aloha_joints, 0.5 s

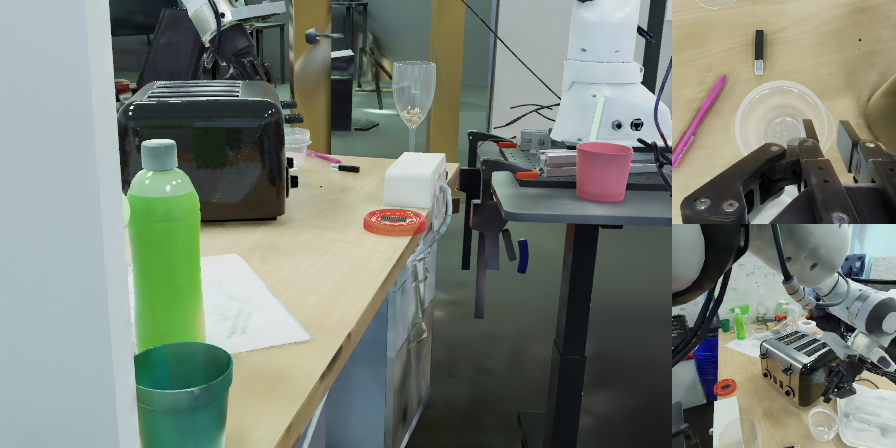R joints -16 53 14 -74 -5 94 21, 593 -34 121, -51 16 -84, 40 92 -7, 22. Camera 355 1415 344, 7 -95 -29, -100 -8 0
[-0.280, 0.923, 0.251, -1.293, -0.079, 1.646, 0.362, 0.25]

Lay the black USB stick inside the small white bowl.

[-0.318, 0.566, 0.229, -1.928, -0.094, 2.104, 0.482, 0.25]
